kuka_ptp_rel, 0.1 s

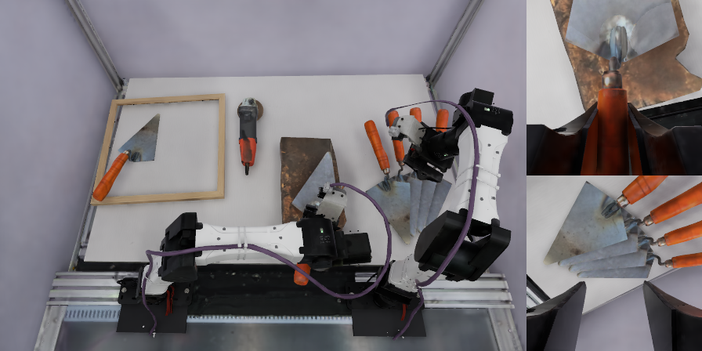R joints -22 88 90 -82 -19 -85, 287 -390 209, 27 25 -93, 89 -43 15, 61. L joints -85 120 111 -74 -43 -65, 129 -103 152, 69 -5 -72, -24 -96 -16, 27. Camera -142 -19 964, 46 4 -88, 2 -100 -3

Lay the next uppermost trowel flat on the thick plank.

R: PTP_REL {A1 0.49, A2 -0.39, A3 -0.45, A4 -0.18, A5 1.37, A6 -2.29}
R: GRIP(60.2)
L: PTP_REL {A1 -0.04, A2 1.58, A3 1.54, A4 -0.82, A5 0.74, A6 -0.47}
L: GRIP(0.0)
